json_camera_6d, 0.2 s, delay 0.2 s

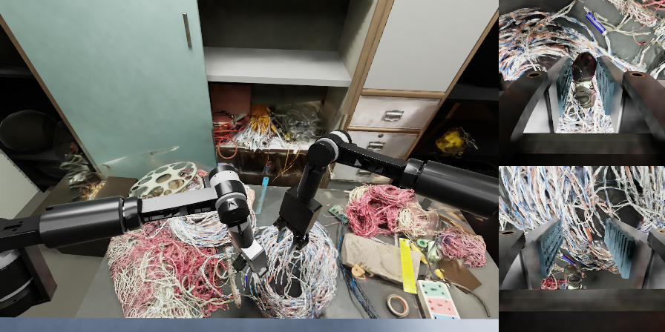R 114 243 739, -13 78 61, 67 53 -53, 40. L 18 298 703, 13 62 78, -64 -54 54, 23. Base. Camera 836, 0 -71 -70
{"right": {"position": [0.114, 0.243, 0.739], "rotation": [0.732, -0.343, 0.589, 0.669, 0.526, -0.525], "gripper": 0.040}, "left": {"position": [0.018, 0.298, 0.703], "rotation": [-0.758, 0.568, -0.321, -0.638, -0.544, 0.544], "gripper": 0.023}, "base": [0.000, 0.000, 0.000]}

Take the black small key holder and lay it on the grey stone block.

{"right": {"position": [0.069, 0.250, 0.715], "rotation": [0.759, -0.314, 0.570, 0.637, 0.540, -0.550], "gripper": 0.042}, "left": {"position": [0.018, 0.298, 0.703], "rotation": [-0.757, 0.569, -0.322, -0.640, -0.544, 0.543], "gripper": 0.013}, "base": [0.000, 0.000, 0.000]}
